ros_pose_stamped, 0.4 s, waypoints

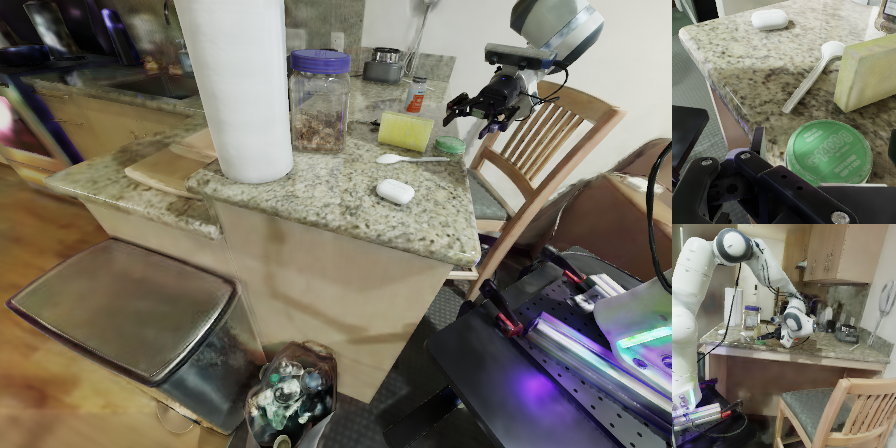R 459 37 44, -17 89 -42, 98 17 -2, 87. Camera 100 570 238, 64 -38 -66, -47 -88 6
pose: {position: {x: 0.4588, y: 0.0372, z: 0.0439}, orientation: {x: -0.546, y: -0.642, z: -0.339, w: 0.417}}
gripper: {position: 0.0869}

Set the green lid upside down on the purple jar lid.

pose: {position: {x: 0.4629, y: 0.0572, z: 0.0105}, orientation: {x: -0.543, y: -0.651, z: -0.340, w: 0.407}}
